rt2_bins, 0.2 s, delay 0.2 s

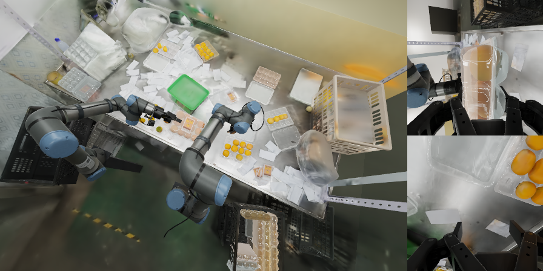R 578 -488 148, -16 31 -94, -89 -46 0, 77. L 435 -188 277, 6 -92 -39, -4 39 -92, 56. Camera 147 -480 1223, 27 11 -96, 38 -92 0

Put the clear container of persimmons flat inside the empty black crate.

0 132 121 147 127 128 128 0 120 147 156 126 128 109 128
